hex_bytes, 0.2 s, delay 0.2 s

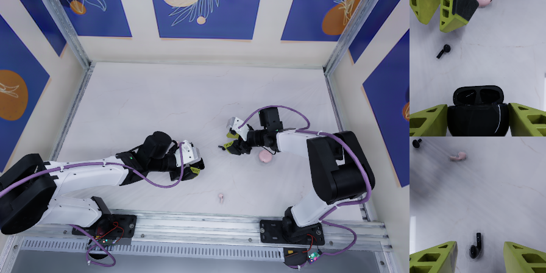R 78 776 433, -79 56 23, 29 1 96, 41. L -41 752 332, 76 60 24, 25 7 -97, 50. Camera 836, -1 86 50, 100 1 0

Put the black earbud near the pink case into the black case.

7A67FF8438137E77F68F6800800800800800800ECB
